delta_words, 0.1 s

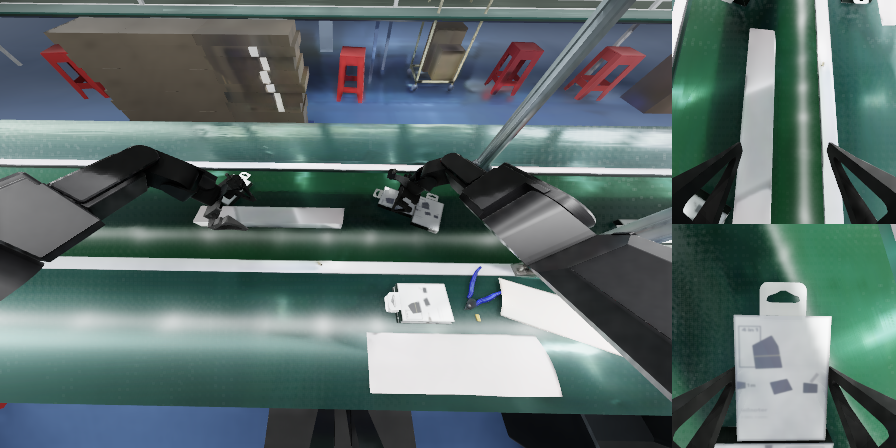R 240 576 447, -32 94 14, 41 0 91, 99. L -253 452 303, 58 82 0, 0 0 -100, 98. Base. Camera 590, 0 86 51, 100 0 0

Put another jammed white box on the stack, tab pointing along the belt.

R left 1 down 2 tipaway 0 open 1 L right 0 tipaway 0 open 2 B500500500
